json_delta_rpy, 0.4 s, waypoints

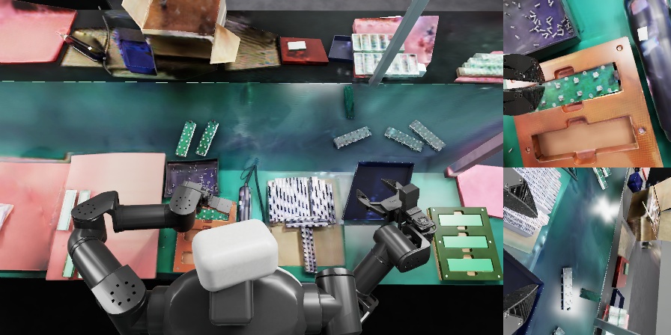R 381 -446 237, 77 31 -56, 37 -93 -1, 92. L 348 168 65, 3 8 -100, -95 32 0, 4. Camera 38 -44 1337, 35 0 -94, -2 -100 -1

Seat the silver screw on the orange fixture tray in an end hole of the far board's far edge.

{"left": {"position": {"x": -0.9, "y": -4.3, "z": 0.0}, "rotation": {"roll": -0.4, "pitch": 0.1, "yaw": -0.6}, "grip": 0.00}}
